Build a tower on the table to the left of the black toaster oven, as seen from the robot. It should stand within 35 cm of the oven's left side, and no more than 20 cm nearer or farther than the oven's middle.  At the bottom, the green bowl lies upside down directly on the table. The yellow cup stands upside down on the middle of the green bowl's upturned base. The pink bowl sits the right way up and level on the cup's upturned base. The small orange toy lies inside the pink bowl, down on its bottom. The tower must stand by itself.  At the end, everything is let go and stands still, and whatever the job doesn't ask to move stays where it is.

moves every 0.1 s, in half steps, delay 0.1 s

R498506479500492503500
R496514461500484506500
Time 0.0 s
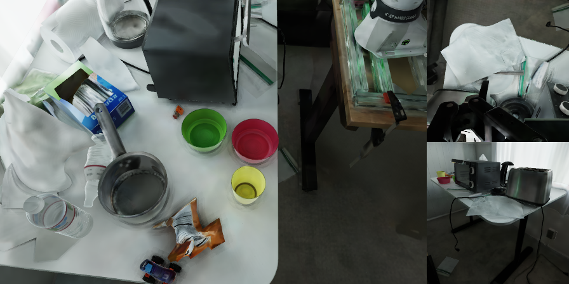C562 R554579487498599510516510402087e665505431

R492522432500474508500
R489526411502466513500
R489522414502466515500
R492522408502464518500
R492524405502462518500
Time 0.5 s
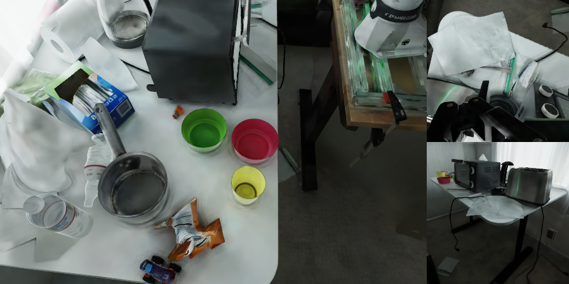C562 R552584476494599511531512406088e669508432

R492524403502462518500
R490526398502462518500
R489526397504460520500
R490526401502462518500
R492526400504460520500
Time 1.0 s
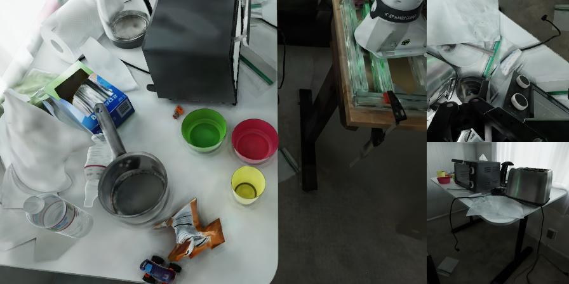C562 R550589459485598511550518415088e678513434

R490528398505460518500
R490526401505462518500
R492526400505462518500
R492526400506460517500
R492526403506462517500
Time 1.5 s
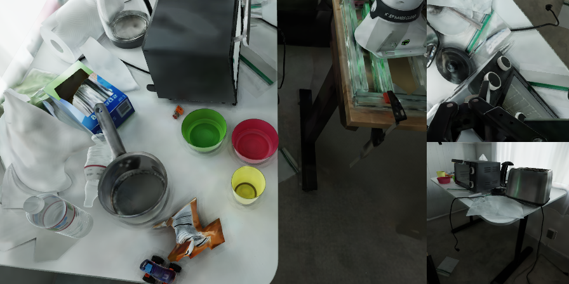C562 R548595442475596512566526429088e683517439

R490526401506462517500
R492528400506462517500
R492526403508462515500
R492526403508462515500
R490526401511462515500
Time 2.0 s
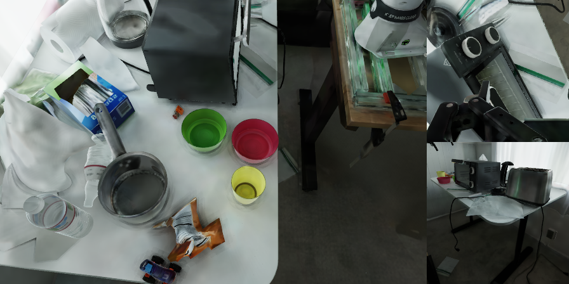C562 R546600425465593511578535448088e683518444

R489526406511464515500
R488530404512464514500e461472516
R488532404513466512500e451460506
R485532407515468511500
R485534404516468512500
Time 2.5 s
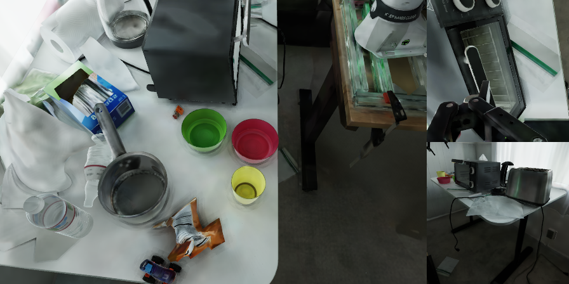C562 R545605409456589509584545469088e679515446

R485536402516468512500
R485534404516468512500
R489524430535436503500
R490512455554406495500
R485510445551412498500
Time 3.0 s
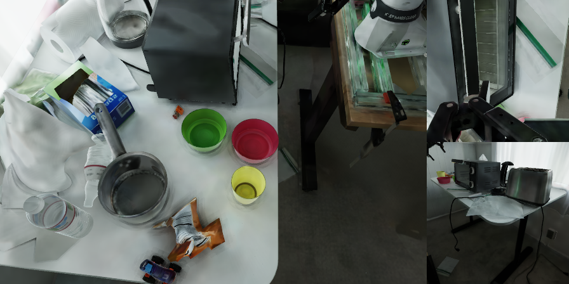C562 R544611396449585510586551505088e670508442

R481514423538432503500
R481520412527450506500e423460454
R480528400523460508500e417460434
R476530396522466509500
R476530396519470509500
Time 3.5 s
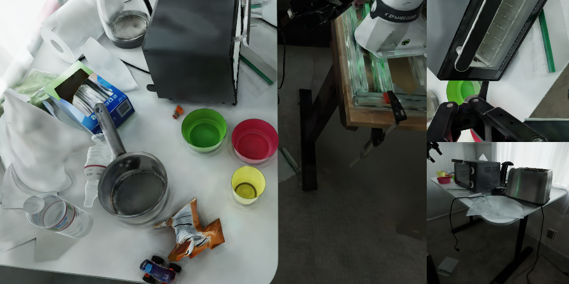C562 R542614384442581510575549545088e661504436

R476532393517470508500
R476532391517470508500
R476530393517472508500
R476532391517472508500
R476532391519472509500
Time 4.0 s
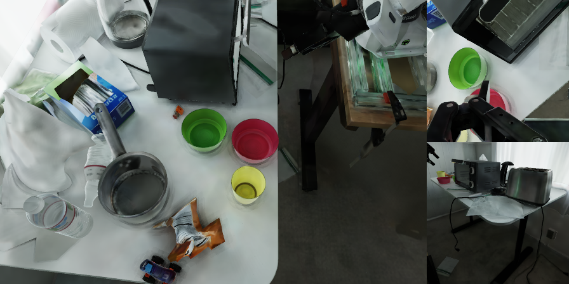C562 R540620367435575509561545565088e648500423

R475530395519474509500
R474530392519476509500
R474530389519476509500
R477530389517476508500
R477534386517476508500
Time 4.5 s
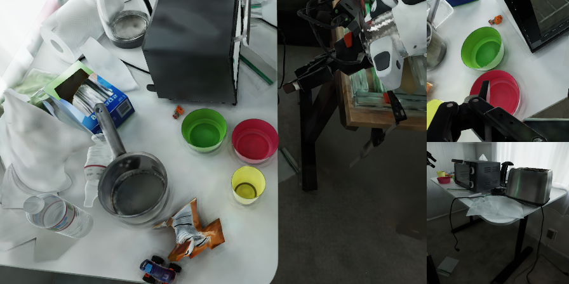C562 R538625352427568509545537581088e628500416

R476538385517478505500
R479542388517480505500
R481548385519480504500e309570471
R483552386521478503500e338582451
R482550393526478505500
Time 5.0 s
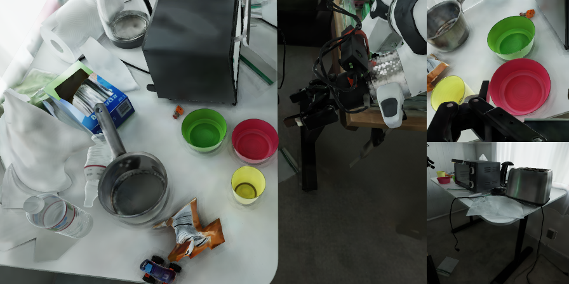C562 R535630335421561507530529591088e599506414

R477548395529478507500
R476546396530478509500
R476544402527480509500
R477540410526482507500
R476534423523486508500
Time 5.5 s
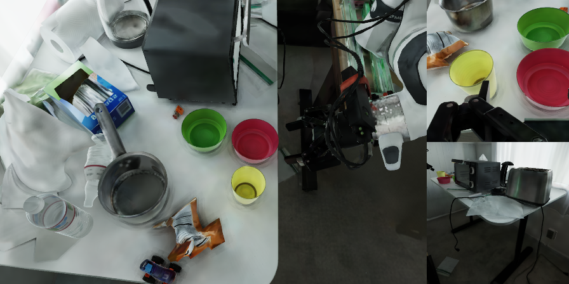C562 R533637319417556505516514598088e583518404

R476528434520488508500
R478520444516490506500
R483514457512492505500
R482510464509494505500
R482506467507494507500
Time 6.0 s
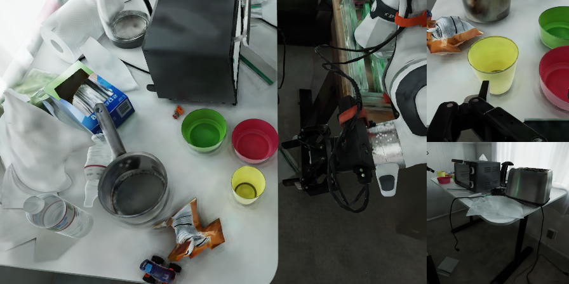C562 R531642311416554506511506599088e578526397

R482506470509494508500
R483506471509494508500
R485508469510494507500
R485508469509494505500
R485504475506496505500
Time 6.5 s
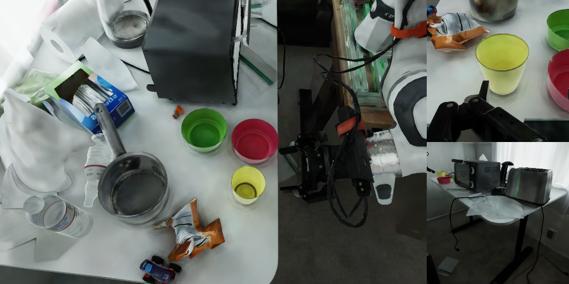C562 R530644308415552506508502600088e577529394

R486500479503496506500
R488496483503498506500
R489494485
R491494486
R491494486
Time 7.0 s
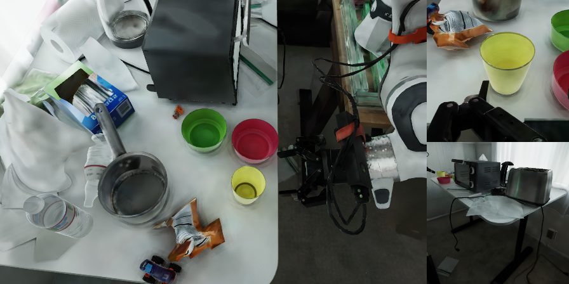C562 R529644307414551506507501600088e577531393

R493496490
R495498493
R497500497
hold
hold
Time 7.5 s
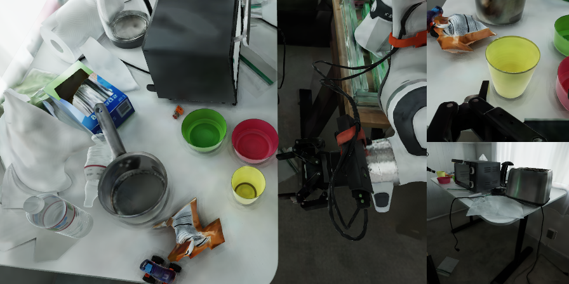C562 R528644306413550506506500600088e577532392

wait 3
R484510494
R467520486
R450532484
R440542483
R436548484
R436550484
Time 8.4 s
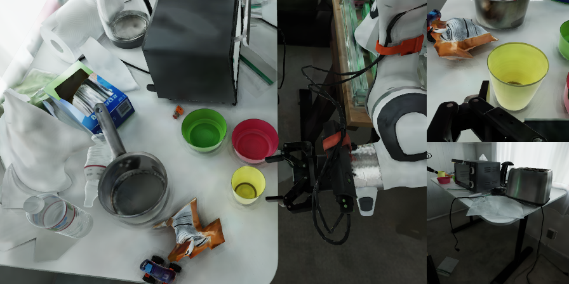C562 R520647305413548507507499600088e574536391

R444544487497498494500
R451538488497498494500
R470526488497498494500
R485518489497498494500
R495510490497498494500
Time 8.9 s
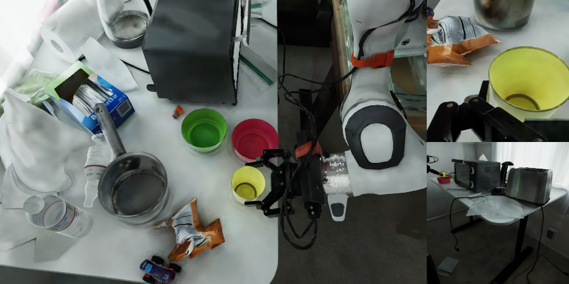C562 R511653304413548507507499600088e571542390

R501506490497496494500
R502506491497496494460
R501506493498498496460
R500504497498498496460
R499502499500500497460
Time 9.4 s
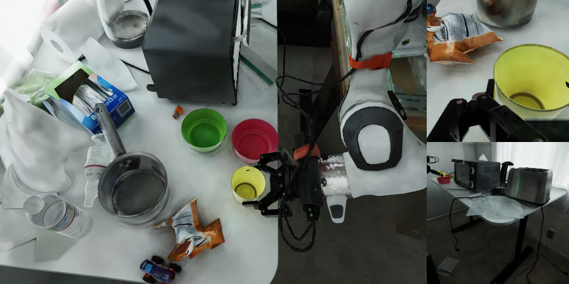C562 R511654303413549506506500600072e571542390

R500502500500500497460
R501504501499500499460
R503502503499500499460
R503502503
R503502503
R503502503
R503502503
R503484503495500493490
R503466503492502488490
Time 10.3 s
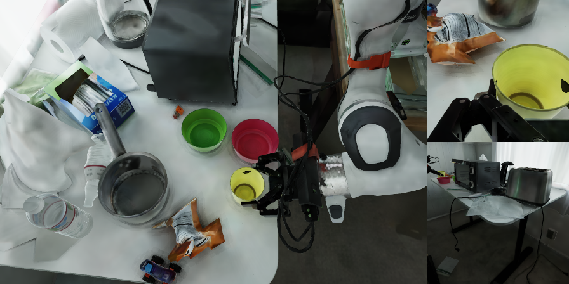C562 R511654303414550505506500600072e570541391

R500434497488502478490
R494402497486504471490
R482378516483506465490
R470368538481506461490e528394597
R468378579481508458490e537388613
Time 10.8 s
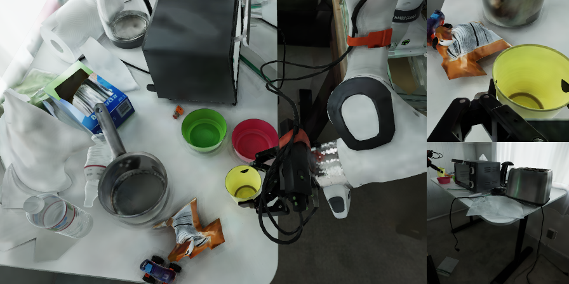C562 R508642300426567499509511599072e570534402

R472392610483508457490
R485412622486508460490
R495430621489508465490
R504444610492508468490
R510450602495508470490
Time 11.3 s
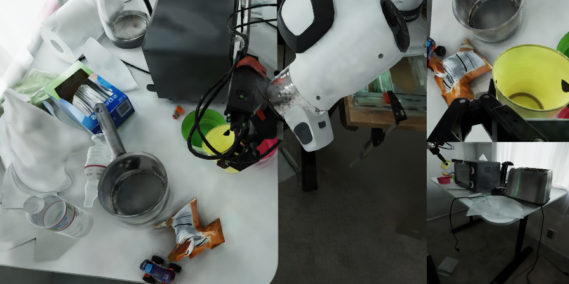C562 R500626318447584491518522596072e573521422

R510450599496508469490
R507450596496508469490
R505452597496508469490e556454554
R505454597496506469490e552460553
R508456595497506468490
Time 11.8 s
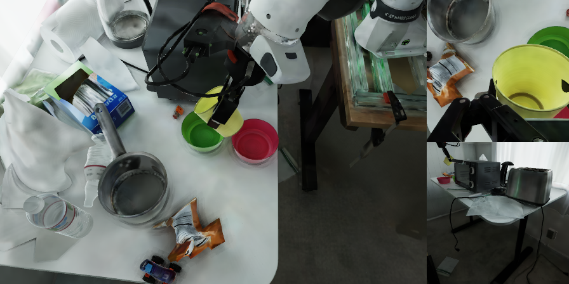C562 R497617334465593487529524593072e578515436

R509458593497506468490
R511460594499506466490
R514464591500506465490
R515466587500506462490
R513464583497506459490
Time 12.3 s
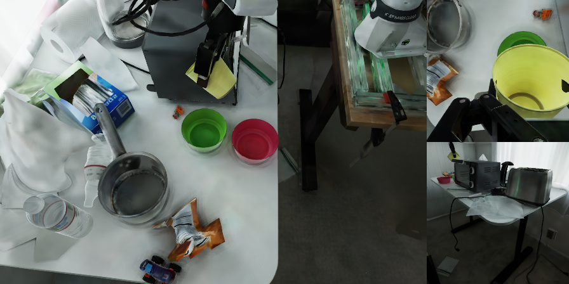C562 R494609352481597484539522590072e583513447

R512462576495504458490
R512462576494504456490
R513462577493504455490e487522540
R514462573491502456490e486522533
R516466574493502458490
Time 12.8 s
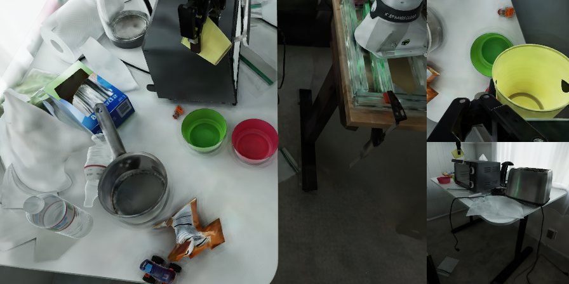C562 R493604370502598482549515586072e583515455

R517472570494502459490
R518478560496500463490
R518490549496500466490
R518498536496498469490
R518502528496498472490
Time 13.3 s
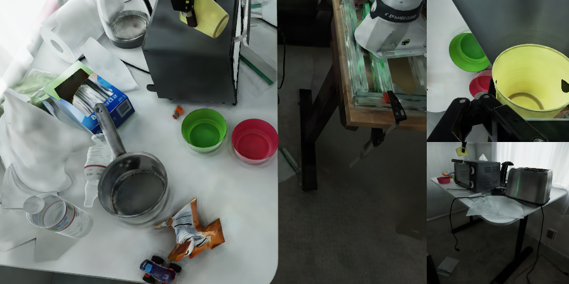C562 R492602384518596480555507583072e581519461

R519502518496496478490
R519498506496496480490
R520498499498494482490
R518502495499494483490
R517504494499494483490
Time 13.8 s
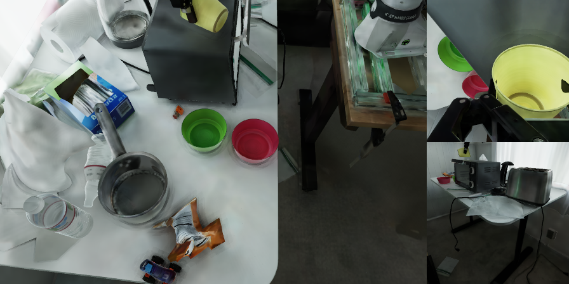C562 R492604388524595478557504582072e578522463

R517508494499496483490
R517506494498496485490
R517502494498496485490
R518496492498496487490
R518490489498494487490
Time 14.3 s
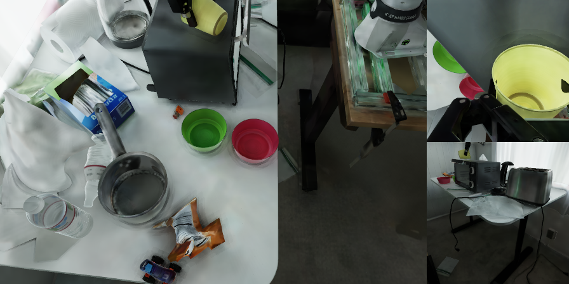C562 R492607389527594478557502582072e576523463

R518488489498494490490
R518488489498494490490
R518488489498494490490
R515490492500496492490
R508494497501496496490
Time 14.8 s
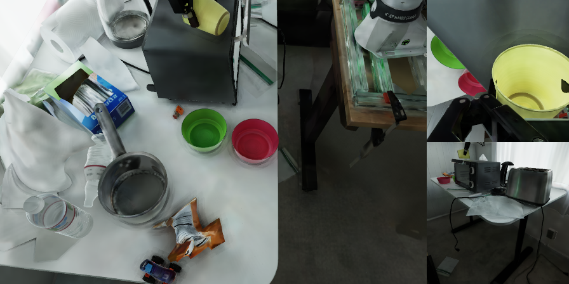C562 R494606387531592477556501583072e575524462

R503498500
hold
R502500504
R502500504
hold
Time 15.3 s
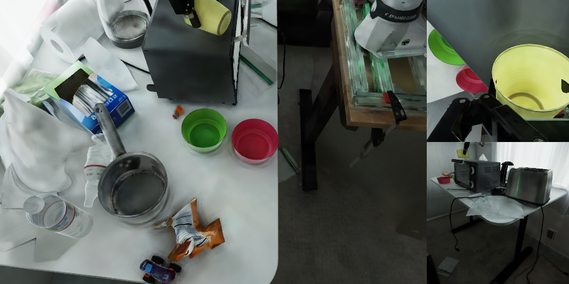C562 R494605387532592478555500583072e575524461

hold
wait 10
R503502500
hold
hold
hold
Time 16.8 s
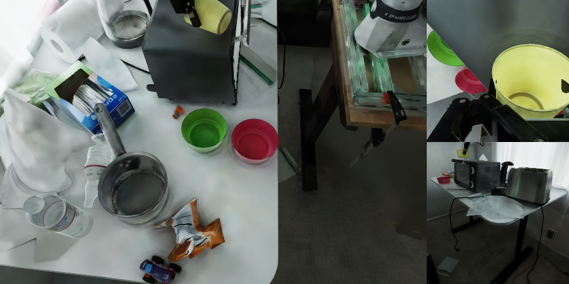C562 R495605388532592479555500583072e575524461

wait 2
R501508499
R501516499
R501520499
R499522499
R496518499
R493514499
R491510498499500501516
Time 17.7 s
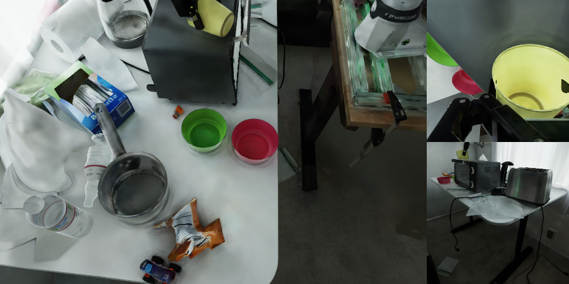C562 R496608388533592479555499583072e575524462

R491508498499500501516
R490508496499500501516
R491508498499500501512
R493508496
R496506496
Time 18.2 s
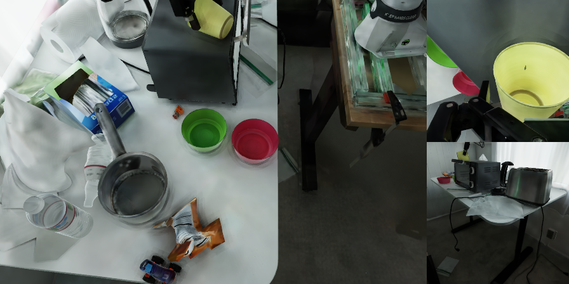C562 R495608388532592478556500583088e575524462

R497504494
R498502496
R497502497
hold
hold
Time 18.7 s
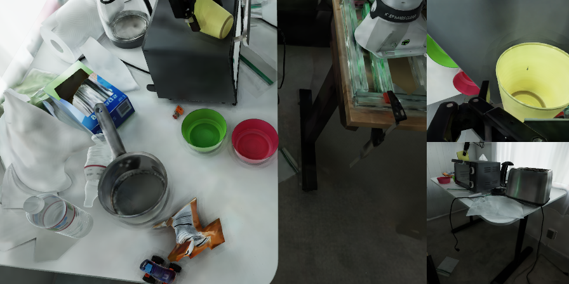C562 R496609387533592478555500583088e575524461

R496500502
R490480505
R485462508
R481444512
R482432516
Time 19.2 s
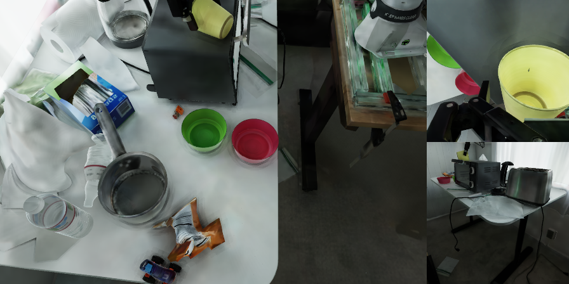C562 R493607388531592478556501583088e575524461

R485424516
R488420516
R494414503512502508500
R500406492521504519500
R521432465529506527500
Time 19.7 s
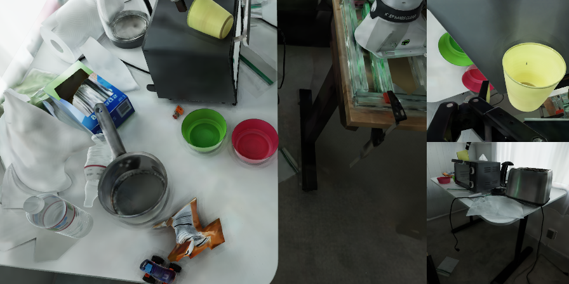C562 R489595389528593478556503583088e576522458

R538460448535508533500
R542490452534510531500e581416433
R550510451535510533500e588418426
R551516454537512534500
R545514466532514530500
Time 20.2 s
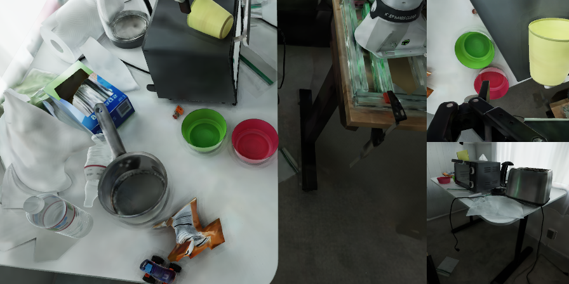C562 R493590374510599491558502581088e584513449

R545514460535514533460
R544514456535514535460
R538514462531514531460
R538528456531514534460
R534540458531514537467
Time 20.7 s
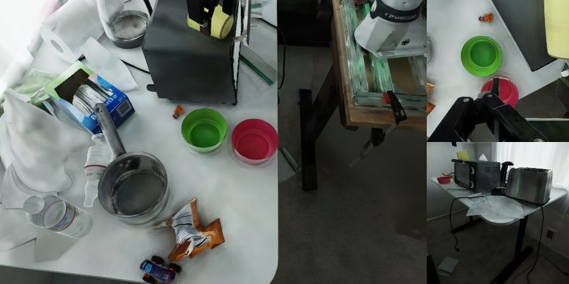C562 R500592362492599506562500579058e593506438

R528542466527514536475e543482433
R524558474527514536484e527490444
R519568479526514537493
R512566487523514534500
R512576490521512536500
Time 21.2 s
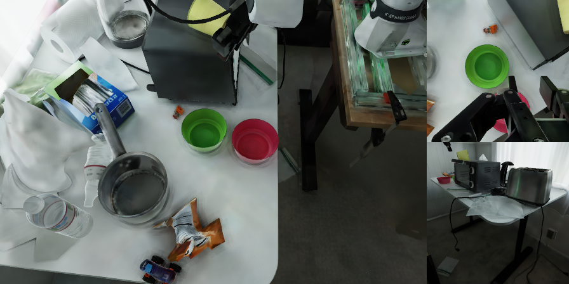C562 R505601354471593523565501576033e595505429

R509584490518512536500
R507580493515510531500
R508590494515512531500
R507594498518512533500
R504584501517512529500
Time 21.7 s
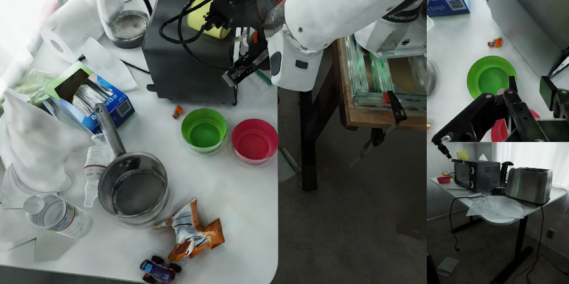C562 R505615351453582534567507574033e589509422

R506588500517512532500
R500588503517512535500
R499578504515512533500
R497572506514510529500
R493560505512510528500
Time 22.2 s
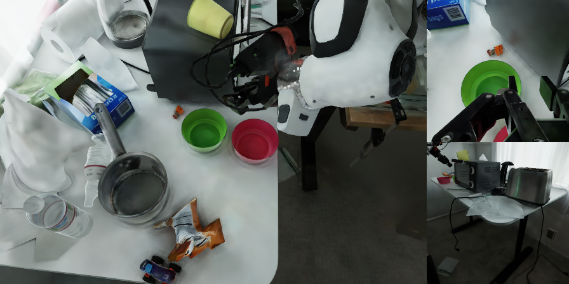C562 R507631350441567544567512573033e579517414

R487548505509510525500
R486538503508508524500
R489524503504508517500e486528468
R490518505503508514500
R489512506503508514500
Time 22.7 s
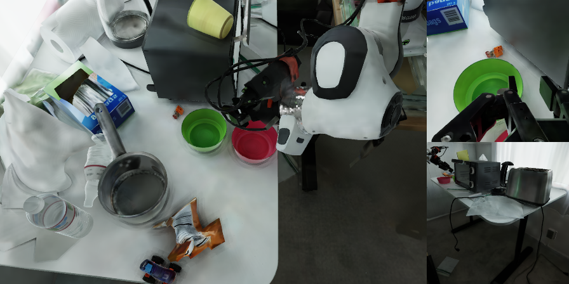C562 R506639351435559548567515573033e574524408

R489510506505506515500
R490512505503506514500
R492516506503506514500
R492516506503506514500
R492510506503506511500
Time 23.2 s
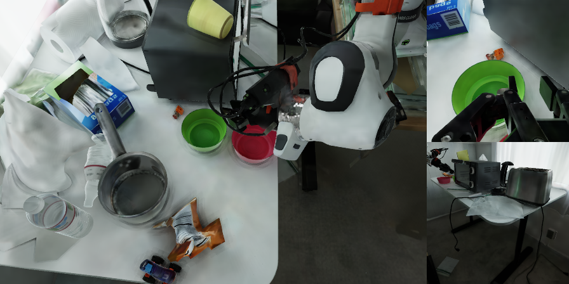C562 R504642352432554550567517573033e573527405

R495506506502506510500
R496500504499506507500
R496496504499504507500
R496494504499504507500
R497494503500504506500
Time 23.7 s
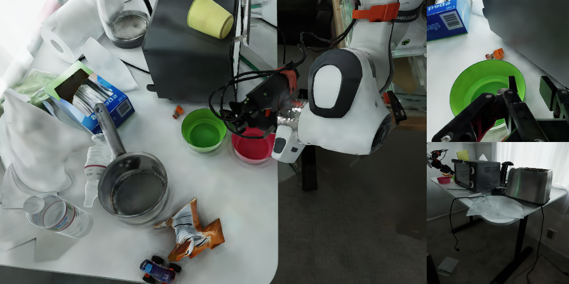C562 R504643352431552551567518572033e572528404

R497496503500504506500
hold
hold
hold
hold
